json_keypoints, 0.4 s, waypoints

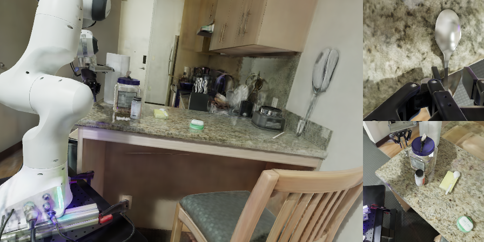R 373 450 29, 6 -19 -98, -95 -30 0, 32. Camera -219 -652 319, 75 60 -27, 65 -74 16
{"arm": {"points": [365.1, 472.7, 146.5, 397.8, 457.5, 29.1, 347.9, 441.5, 29.0]}}

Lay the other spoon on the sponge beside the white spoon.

{"arm": {"points": [367.4, 468.6, 129.5, 399.8, 453.3, 12.1, 350.6, 437.4, 12.0]}}
